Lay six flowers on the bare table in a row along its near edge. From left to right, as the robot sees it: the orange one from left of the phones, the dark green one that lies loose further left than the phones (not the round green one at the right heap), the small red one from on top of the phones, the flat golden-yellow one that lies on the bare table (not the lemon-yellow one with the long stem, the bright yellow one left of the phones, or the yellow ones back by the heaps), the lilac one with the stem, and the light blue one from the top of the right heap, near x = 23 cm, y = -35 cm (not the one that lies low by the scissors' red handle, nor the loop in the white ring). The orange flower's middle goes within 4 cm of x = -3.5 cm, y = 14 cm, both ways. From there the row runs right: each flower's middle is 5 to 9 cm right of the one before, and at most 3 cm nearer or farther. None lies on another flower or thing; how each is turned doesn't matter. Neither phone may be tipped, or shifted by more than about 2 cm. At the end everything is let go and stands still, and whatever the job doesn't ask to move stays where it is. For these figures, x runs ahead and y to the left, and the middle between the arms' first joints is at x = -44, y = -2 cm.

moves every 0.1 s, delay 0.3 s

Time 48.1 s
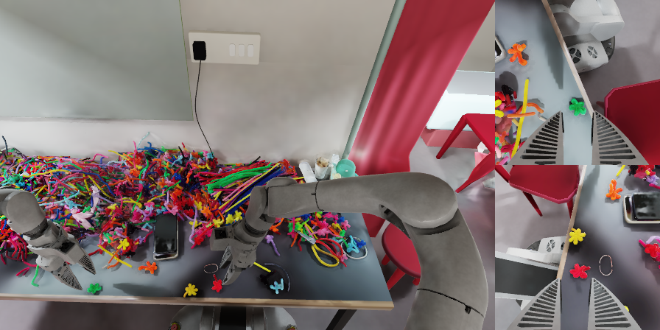C544 R487720355468594492482502598045e580604325 L386726350519598492461500408046e375596290

R477510494502500498500e469495502
R485506497e481498501
R494504499e492499500
R499502502
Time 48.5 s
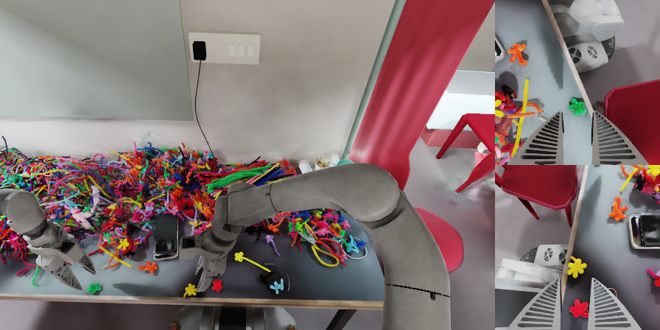C544 R470724352471595495483500599045e561600329 L386726350519598492461500408046e375596290

R500501503
R500501502
hold
hold
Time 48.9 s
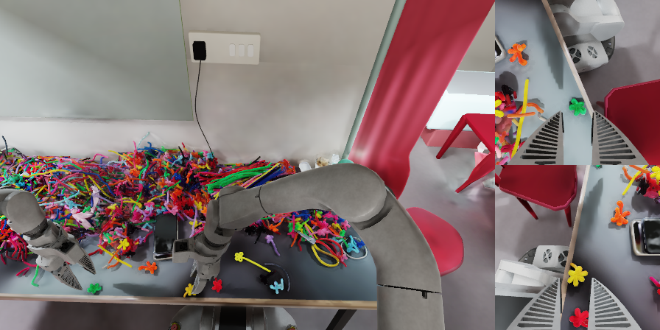C544 R468725351471596495483500599045e557600329 L386726350519598492461500408046e375596290

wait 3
R499502500501500497508 L502502499502497506500
R498503500501500495508 L504504498504494511500
R497505499501500494500 L512502504507493512500
R496507498501500494500 L512503506507494512500
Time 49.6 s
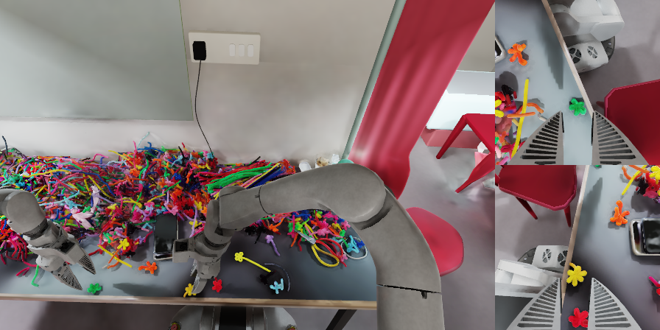C544 R468725351472596496483499599046e556600329 L385727350517598492462499408046e375596289

R496512496500499496500 L510507505504496506500
R496515495 L505511503
R497516496 L501516498
R499514498 L501515497
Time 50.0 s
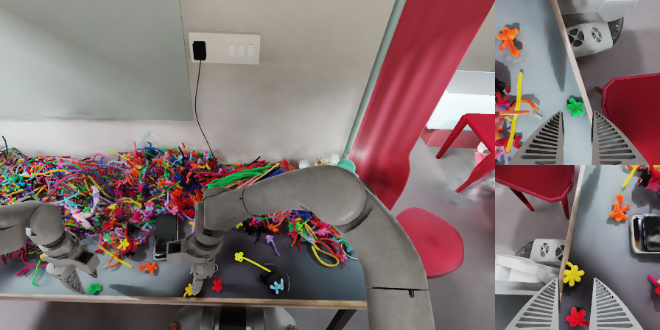C544 R467727352479598498483498599051e549600329 L387730350501600499469499405046e372597281

R498514498 L500514497
R498514498 L500514497
R498512498 L501512497
R499510498 L501510498
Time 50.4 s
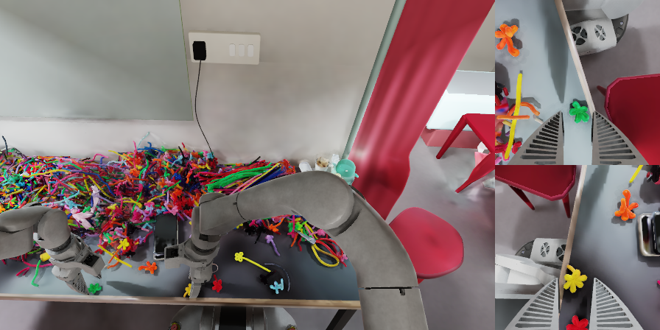C544 R465732352480598497483499599051e546604330 L388735350500600500469500405046e373597284

R500506499500500500495 L500506499500499500495
R500503499500500500495 L500503498500499500495
R500502499500500500495 L501501499500499500495
R500502499500500500495 L501501500500500500495
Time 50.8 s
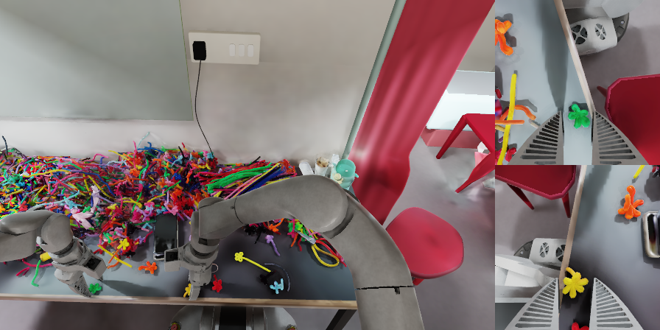C544 R465736351480598497483499599051e545607330 L388739350500600500469500405045e373598286

R500502498500500500495 L501501500500500500495
R500501498500500500495 L501501500500500500495
R500501498500500500495 L501500500500500500495
R500500499500500500495 L501500500500500500495
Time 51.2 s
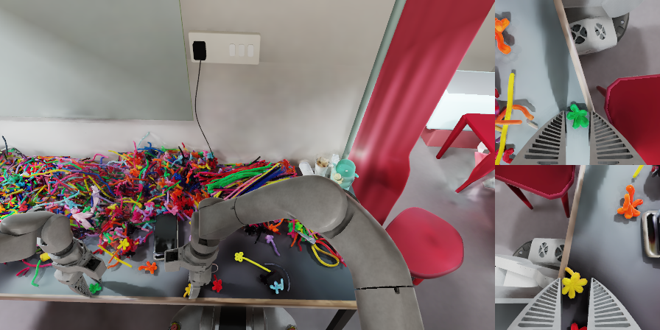C544 R465736352480598498483499599042e545607330 L388739350500600500470500405036e373598286

R500500499500500500495 L500500500500500500495
R500500499500500500495 L500500500500500500495
R500500500500500500495 L500500500500500500495
R500500500500500500495 L500500500500500500508
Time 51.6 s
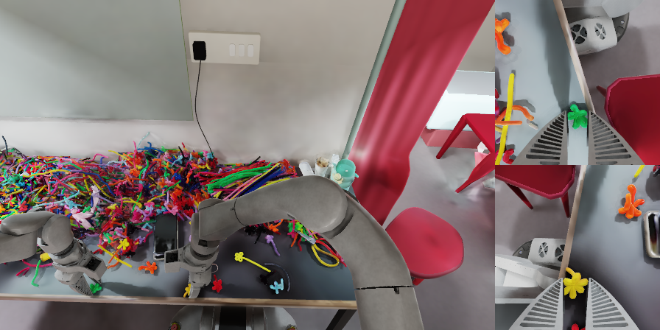C544 R465737351480598498483499599036e545607330 L388739350500600500470500405031e373598286

R500493500500500500495 L500494500
R500487500500500500495 L500487500
R500467501500500500495 L500467501e493499478
R500451502500500500495 L500451502e493495472
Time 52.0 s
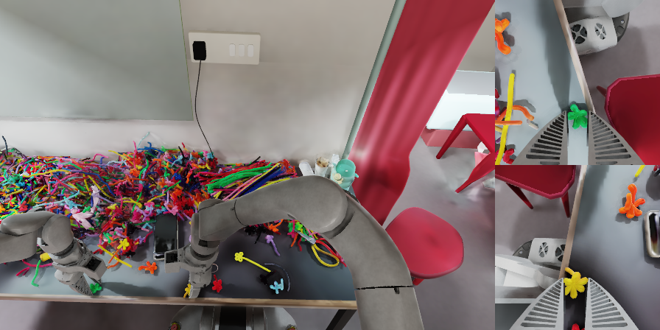C544 R465737351480598498483499599033e546606330 L388739350500600500470500405031e373598285

R501465505501500500495 L503465507
R502487505501500500508 L502483510503500499500
R501498501 L501497502
hold
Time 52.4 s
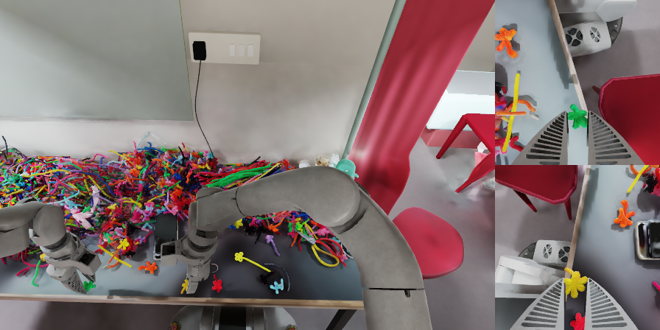C544 R464724350479598497483499599032e547600329 L388728348500600498470498405031e371597279

hold
hold
hold
hold
hold
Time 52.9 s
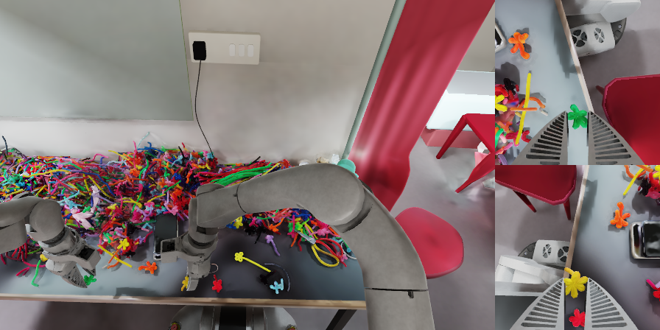C544 R465723351479598497483499599032e548597329 L388725350500600500470500404031e371597278

hold
R511500505500502500500e507496499
R539500514501509499500e526487498
R567499519501518499500e547478493
R578497516501523500500e558474487
R568494508501522502500e555477483
R543494501500515502500e538485486
